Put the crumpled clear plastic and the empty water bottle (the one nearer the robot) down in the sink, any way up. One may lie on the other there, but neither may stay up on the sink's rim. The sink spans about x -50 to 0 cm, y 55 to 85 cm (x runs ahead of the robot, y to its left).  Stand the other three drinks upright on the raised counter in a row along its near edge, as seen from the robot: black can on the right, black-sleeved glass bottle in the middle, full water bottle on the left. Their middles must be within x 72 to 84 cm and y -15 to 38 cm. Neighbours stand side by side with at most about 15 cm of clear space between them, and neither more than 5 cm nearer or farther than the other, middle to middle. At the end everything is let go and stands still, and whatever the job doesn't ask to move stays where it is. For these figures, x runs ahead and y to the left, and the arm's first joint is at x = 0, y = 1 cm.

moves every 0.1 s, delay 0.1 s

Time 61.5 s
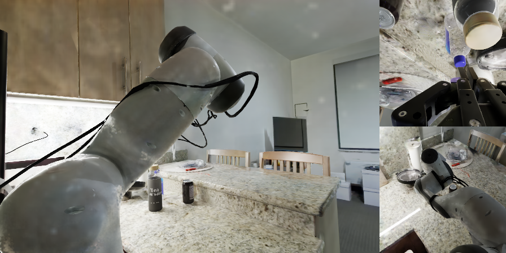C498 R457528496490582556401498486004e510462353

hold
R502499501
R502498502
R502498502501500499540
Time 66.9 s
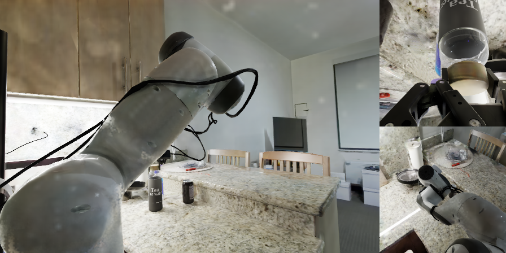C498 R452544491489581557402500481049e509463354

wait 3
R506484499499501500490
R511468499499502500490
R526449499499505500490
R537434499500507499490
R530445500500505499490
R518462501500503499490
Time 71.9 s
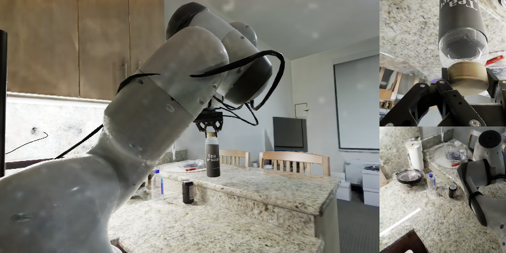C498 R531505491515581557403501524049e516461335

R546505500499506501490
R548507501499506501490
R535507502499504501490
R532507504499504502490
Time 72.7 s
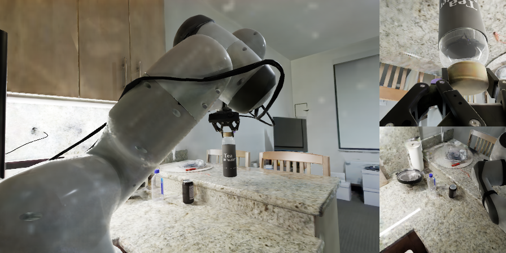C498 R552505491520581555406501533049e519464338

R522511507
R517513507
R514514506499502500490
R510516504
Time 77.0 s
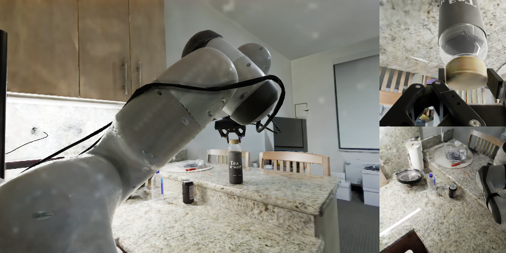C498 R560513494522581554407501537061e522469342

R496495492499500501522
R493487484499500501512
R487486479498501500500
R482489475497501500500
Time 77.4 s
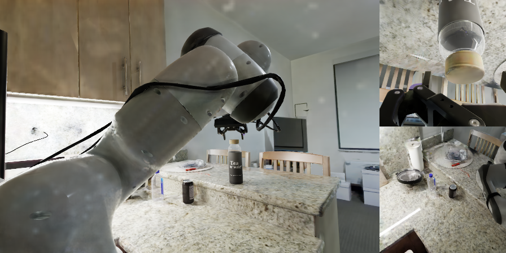C498 R559510493522581555407500537088e521468340

R470503476496501499500
R461514478496501499500
R464518483496501499500
R463522488497500499500
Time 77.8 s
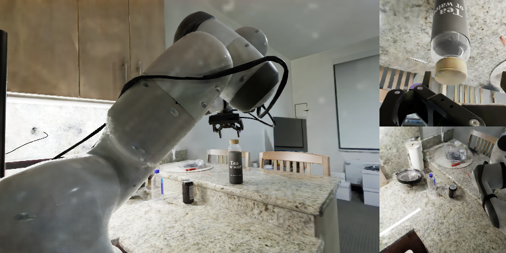C498 R551509487523582552407502537088e519463335

R463523494
R461525498499499499500
R471518500
R472518503501498498500
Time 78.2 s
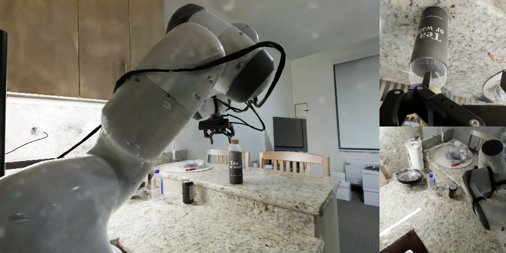C498 R540516485523585548407504537088e516460334

R471519506502497499500
R466523509503496499500
R474518509503497499500
R472519511503497499500
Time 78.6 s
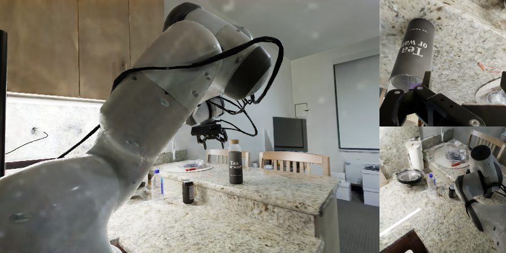C498 R531523484522585548407504535088e515459335

R470520513503496499500
R465523515504495499500
R472518514504496499500
R471519514504496500500
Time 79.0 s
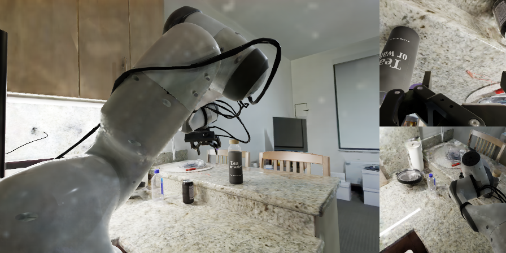C498 R523529486521585548406504533088e514459337

R469520514504496500500
R464523515504495500500
R471518513503496500500
R468519513504496500500
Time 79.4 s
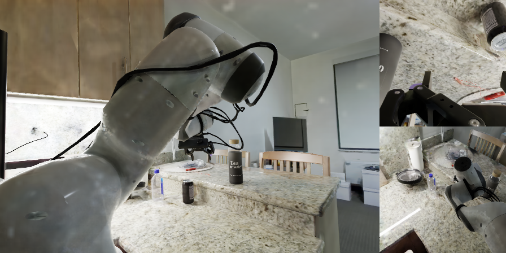C498 R514537488519585550405503530088e514460340

R467520514504495500500
R462524514505495500500
R469519512504495501500
R469519512504495501500
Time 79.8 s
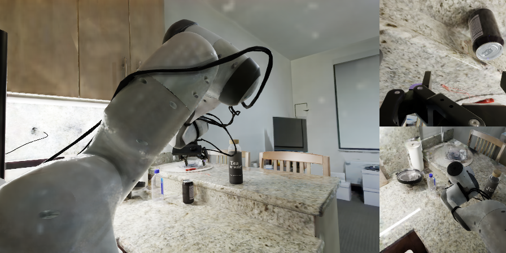C498 R507543489517584551404503528088e513461344

R472518513504495501500
R473518513504495502500
R473518513504496502500
R475516513504496502500
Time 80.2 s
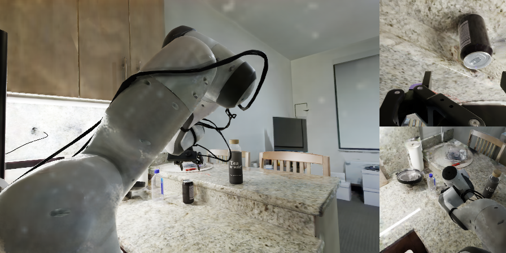C498 R500549491516584552403503525088e512462348

R477513512504496503500
R480512512503496503500
R483511512503496503500
R485511513503496503500
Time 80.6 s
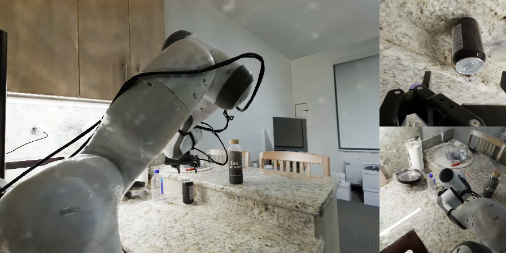C498 R496553492516583553403503524088e512462350

R486511514504496503500
R486511516504496503500
R487509516504497503500
R487506515503497503500
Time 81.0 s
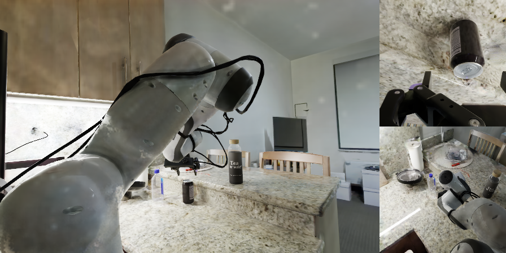C498 R495555492515583553403503524088e512463351

R488503514503497503500
R488502513503497502500
R489502512503497502500
R489502511503497502500
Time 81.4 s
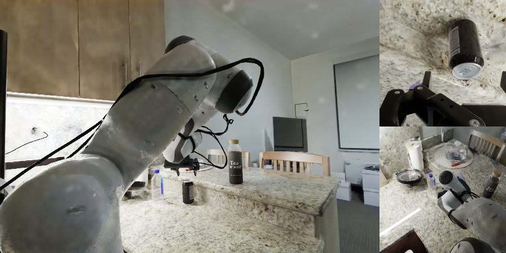C498 R495556493515583554403503523088e512464352

R490503510502497502500
R493502507502498502500
R497501504
hold
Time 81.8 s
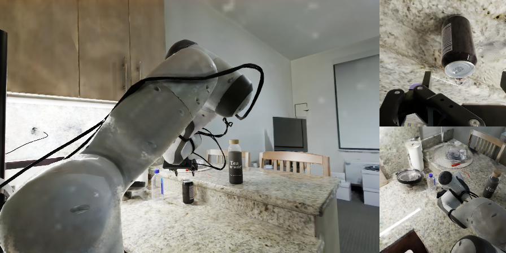C498 R492557496513582556402501521088e513466354

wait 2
R501499498
R500499498
R500499498
R500499498
R500499498
R500499498
R500499498
R501499498
R501499498
R500499498
R500499498
R500499498
hold
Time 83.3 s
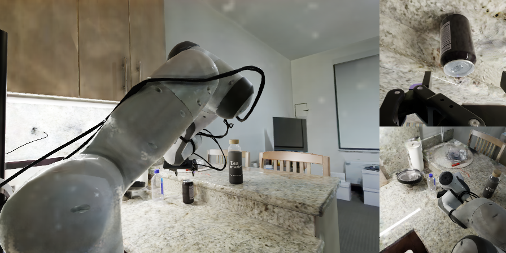C498 R492557496512582557402500521088e513467354

hold
hold
hold
hold
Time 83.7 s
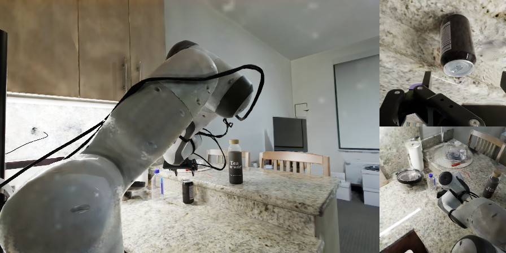C498 R492556496512582557402500521088e513466354

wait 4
R502513508
R504525516
R505535522
R503533524
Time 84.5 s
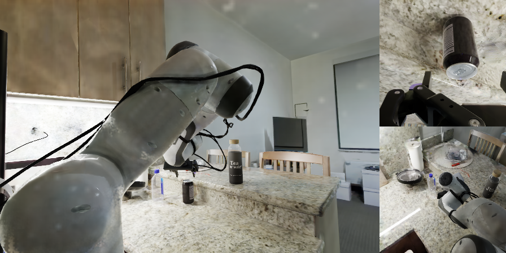C498 R493559496513582556402501522088e513467355

R500532527
R500529527
R501527526
R501525524
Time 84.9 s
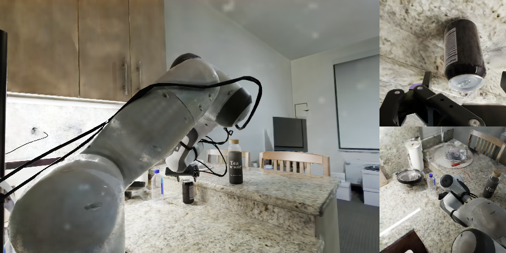C498 R495566500514582556402501522088e514472360

R500523522
R499521520
R499518517
R499518516
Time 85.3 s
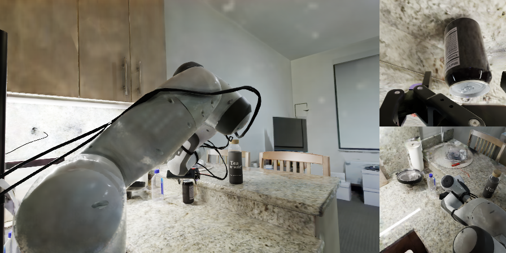C498 R495570503513582556402501522088e515476363

R499518515
R499519515
R498518515
R498516513
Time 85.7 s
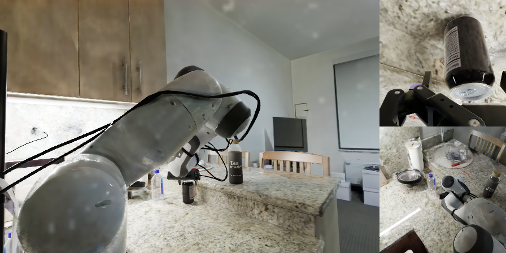C498 R496571505513582556402501522088e515478364

R498515511
R498513510
R498513509
R498513509
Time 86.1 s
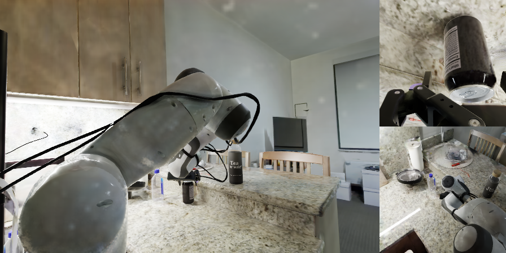C498 R496572506513582556402500522088e515479365

R497512508
R498509506
R499504504
hold
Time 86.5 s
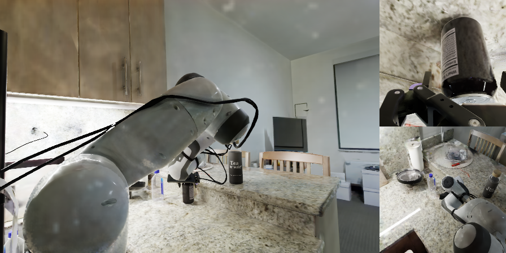C498 R495576508512582556402500521088e515482367

R502498500
R501497498
R500498498
R500498497
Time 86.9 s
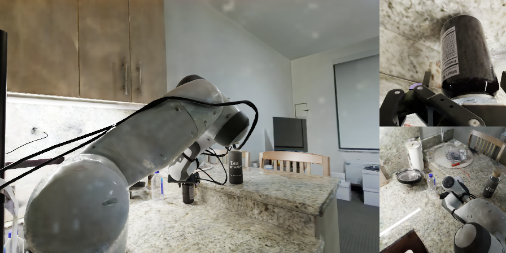C498 R495576509512582557402499521088e515483368

R500498497
R500498497
R500498497
R500498497
R500498497
R500498497
R500499497
R500499497
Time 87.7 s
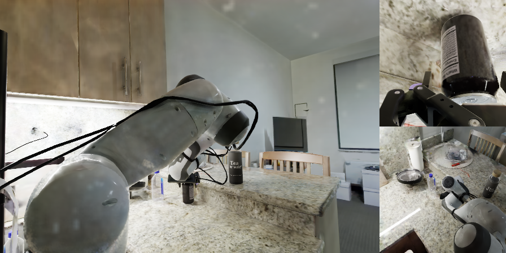C498 R495575509512581557402500521088e515483368

R500500497
R500500498
hold
hold
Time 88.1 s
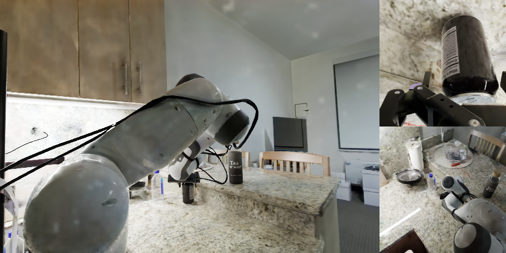C498 R495575508512582557402500521088e515482367

hold
hold
R499500500499501501460
R500500500499501501460
R500500500499500500460
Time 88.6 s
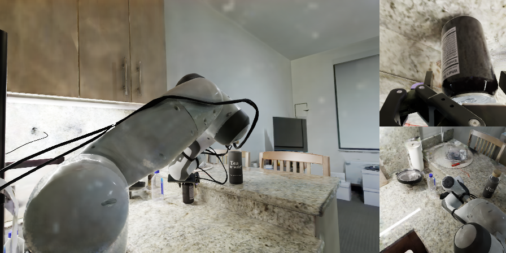C498 R495575508512582556402500521080e515482367

R501501500500500500460
R501501500500500499460
R501501500500500499460
R501501500500500499460
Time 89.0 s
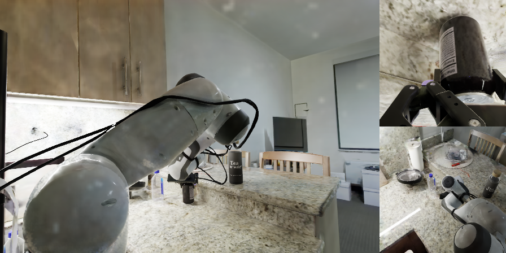C498 R495575508511582556402499521066e515482367

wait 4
R501487494
R500472487
R506454477500501500490
R513437469
R525431463500503499490
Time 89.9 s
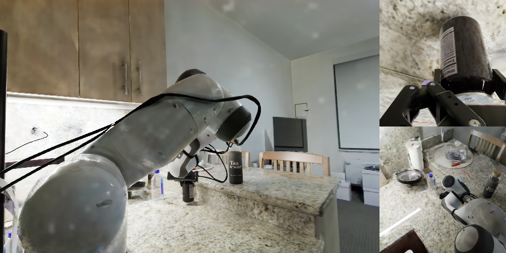C498 R495570505511582556402498521066e516478363

R535432458500505498490
R543441457499507498490
R547448458500508498490
R546458464500508498490
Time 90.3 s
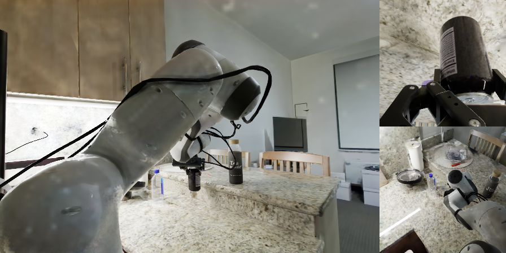C498 R506553494514582555403499526066e516467350

R543465470501507499490
R540470475501507499490
R525475486501504500490
R526477488502504500490
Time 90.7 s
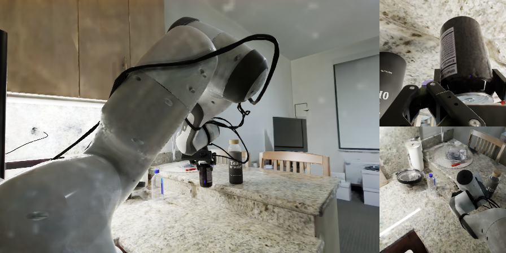C498 R520547484520583552406501534066e515460339

R529478488502504500490
R536477486502505500490
R529478490503504500490
R532478490503504500490
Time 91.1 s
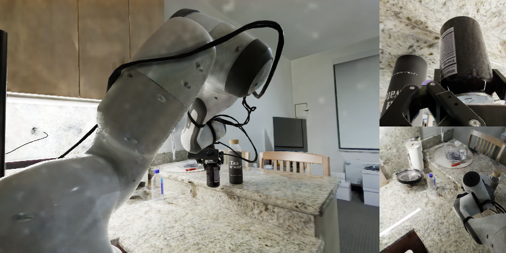C498 R529545478522583551407501538066e515459334

R533478490503504500490
R538478489503505500490
R530478494503503500490
R533478495504503500490
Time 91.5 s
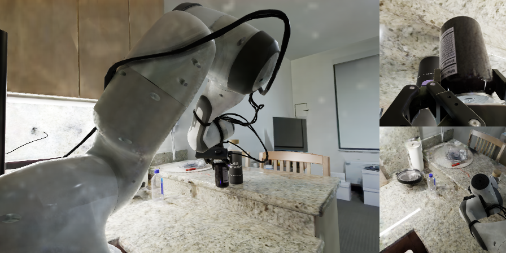C498 R539545473525584549409502542066e516459330

R536477497504504500490
R542476497504505501490
R534476501504503501490
R539477504504503500490
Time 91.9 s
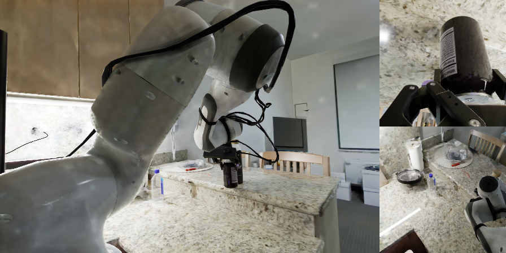C498 R548544469527584548411502546066e516458327

R542478506505504500490
R545479507505504501490
R550480508505504501490
R553481510504504502490
